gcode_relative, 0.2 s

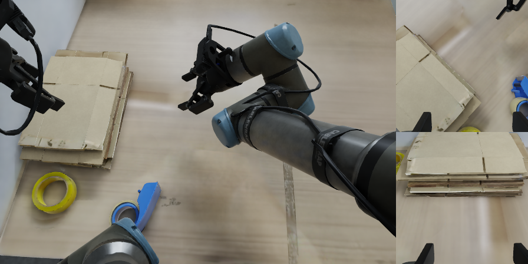R 513 139 141, -3 74 -67, 100 4 0, 87. L 362 357 341, 23 -21 -95, -68 -74 0, 88. Camera 91 37 796, 43 6 -90, 12 -99 -1

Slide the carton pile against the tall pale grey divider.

M2
